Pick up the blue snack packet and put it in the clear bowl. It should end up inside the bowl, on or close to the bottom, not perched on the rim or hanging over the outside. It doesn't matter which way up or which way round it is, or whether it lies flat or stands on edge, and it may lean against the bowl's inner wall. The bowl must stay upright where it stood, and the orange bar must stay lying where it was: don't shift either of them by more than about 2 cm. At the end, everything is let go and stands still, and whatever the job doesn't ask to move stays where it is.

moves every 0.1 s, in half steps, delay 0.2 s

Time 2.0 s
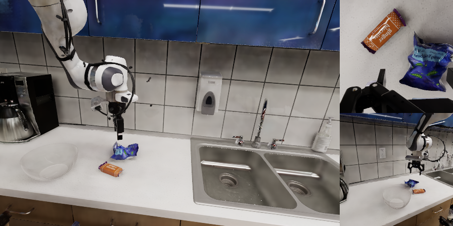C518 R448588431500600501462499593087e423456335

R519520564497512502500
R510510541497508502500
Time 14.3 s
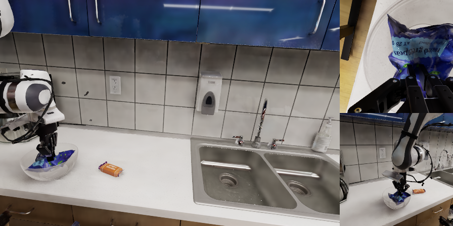C518 R386601399501600500473500596012e400448327

R491526513
R491526513
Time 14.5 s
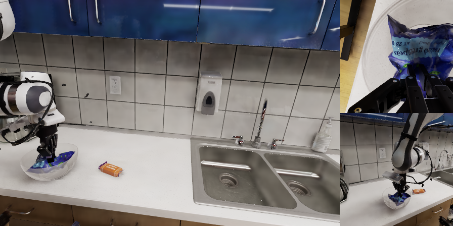C518 R386603399501600500473500596012e400449328

R490522511
R492516510
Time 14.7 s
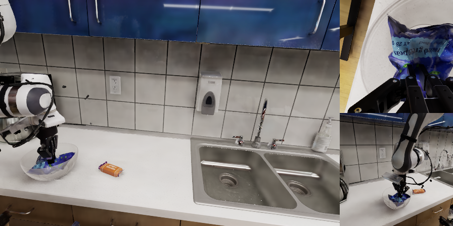C518 R386605400501600500473500596012e400450329

R492510510
R492506510
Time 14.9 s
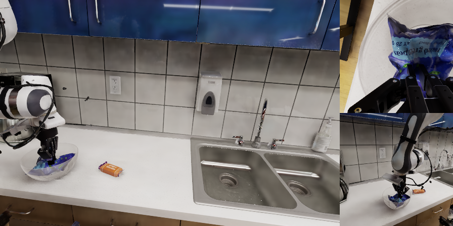C518 R385606400501600500473500596012e399451330

R494504509
R494504509
